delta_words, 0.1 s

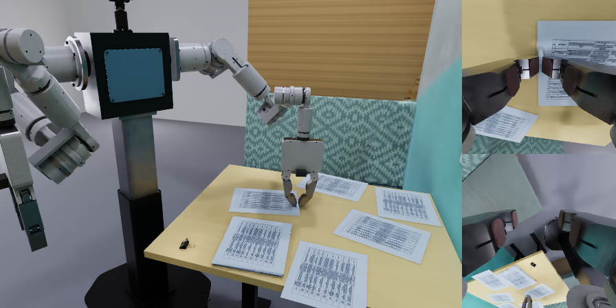R -493 471 710, 2 100 1, -62 0 78, 101. L 273 663 1211, 0 100 0, -99 0 15, 16. Base. Head 16 52. Camera 672, 0 34 94, 100 0 0

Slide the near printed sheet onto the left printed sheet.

R right 0 tipaway 0 L left 2 up 14 near 1 tipaway 0 close 1
